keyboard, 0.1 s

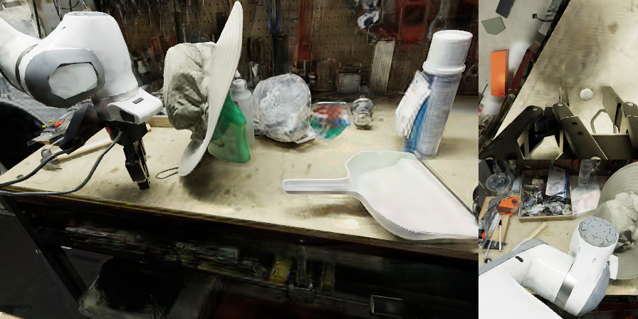R -254 411 546, -1 100 -1, -24 0 97, 41. Camera 430, -5 57 82, 100 9 0

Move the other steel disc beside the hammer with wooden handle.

> f1 x1
